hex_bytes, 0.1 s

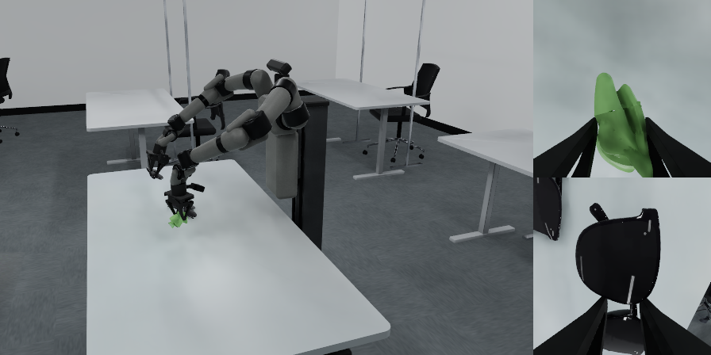R -519 717 2042, -29 95 -12, -85 -31 -42, 29. L -324 739 1605, -1 100 0, 74 1 -67, 43. Base. Camera 840, 0 34 94, 100 0 0

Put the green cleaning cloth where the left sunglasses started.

800800800800800800BA47958318B87EF8047F692C800800800
